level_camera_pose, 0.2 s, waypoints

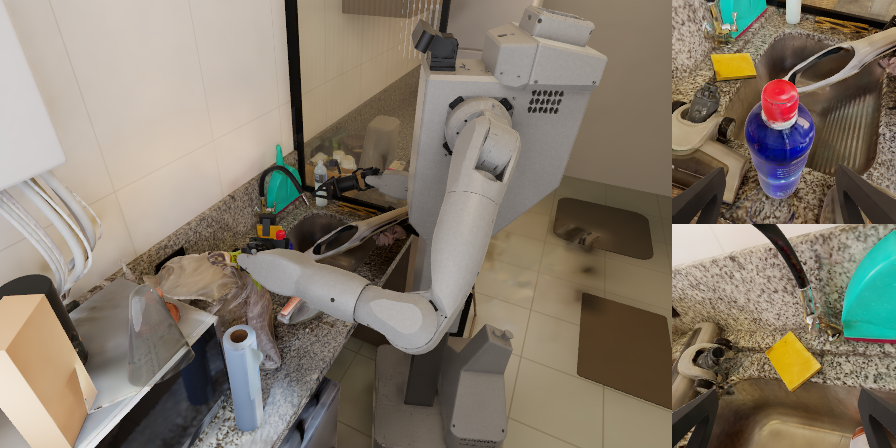R -68 798 1388, -94 32 9, 19 31 93, 89. L -184 768 1004, 12 49 87, 99 -2 -13, 69. Camera 1244, 0 56 83, 100 0 0
R483699597406532509519531593089 L454692501512549587599498487069

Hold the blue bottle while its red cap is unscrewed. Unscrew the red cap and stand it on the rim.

L451688507536549579591500459069
